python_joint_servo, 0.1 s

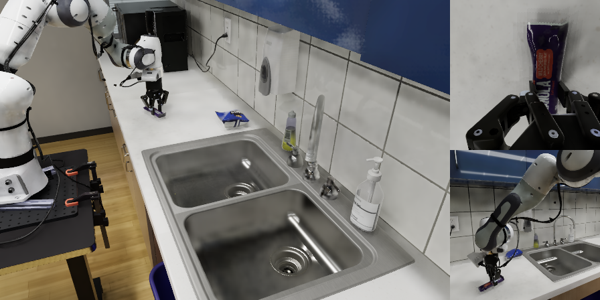R joints 42 42 -4 -96 3 137 106, 522 422 23, -2 -2 -100, 94 34 -2, 34. Camera 269 -1143 701, 31 81 -50, 93 -36 0
arm.servo_j([0.734, 0.735, -0.061, -1.680, 0.049, 2.383, 1.843])
arm.gripper.move(0.034)

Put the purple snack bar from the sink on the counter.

arm.servo_j([0.730, 0.769, -0.061, -1.633, 0.046, 2.396, 1.834])
arm.gripper.move(0.000)
